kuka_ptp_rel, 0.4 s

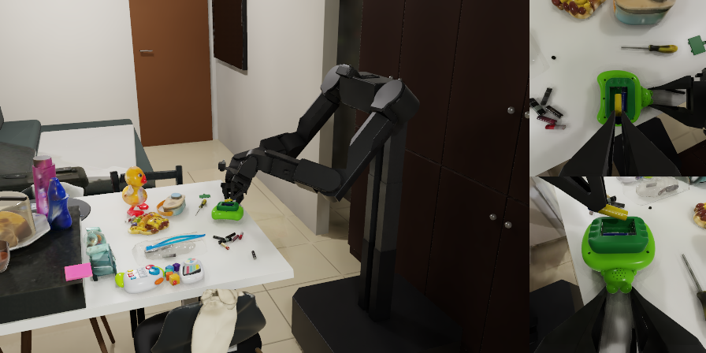R joints -32 19 25 -58 -19 54 24, 520 -110 15, 36 72 -59, 89 -46 -1, 35. L joints 44 -5 -53 75 32 23 -73, 535 -24 93, 41 -20 -89, -44 -90 0, 9. Camera 1034 1684 820, -32 -88 -34, -94 34 0

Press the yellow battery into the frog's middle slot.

R: GRIP(21.6)
L: PTP_REL {A1 -0.69, A2 -0.12, A3 -0.32, A4 -0.76, A5 0.17, A6 -0.14, A7 1.58}
L: GRIP(0.0)
